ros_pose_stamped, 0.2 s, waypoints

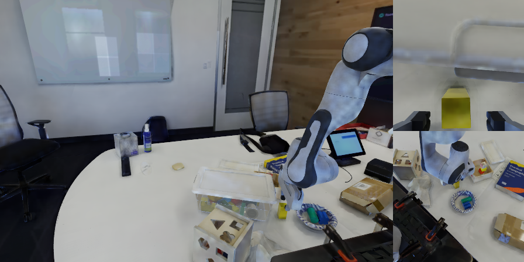R 468 21 73, 2 10 -100, 92 -39 -2, 54. Camera -147 603 660, 89 -28 -35, -29 -96 2
pose: {position: {x: 0.4682, y: 0.0210, z: 0.0727}, orientation: {x: -0.833, y: -0.551, z: -0.037, w: 0.034}}
gripper: {position: 0.0541}

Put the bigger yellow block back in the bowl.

pose: {position: {x: 0.4745, y: 0.0250, z: 0.0544}, orientation: {x: -0.825, y: -0.561, z: -0.053, w: 0.036}}
gripper: {position: 0.0554}
